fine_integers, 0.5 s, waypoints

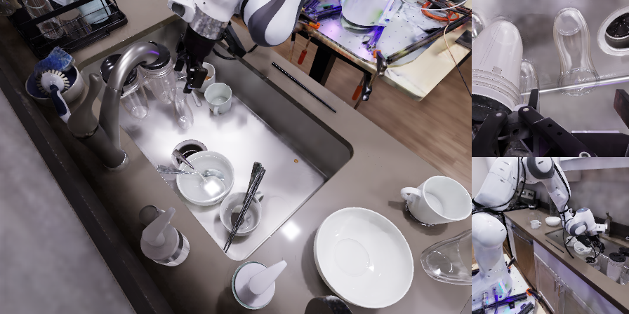R 666 -145 2, 43 -22 -88, 34 94 -6, 79. Camera 903 339 536, -31 -34 -89, -74 67 0
66636,-14482,173,4428,26187,-1998,7944

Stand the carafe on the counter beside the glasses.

67724,-14500,-2797,4776,26333,-1587,7968
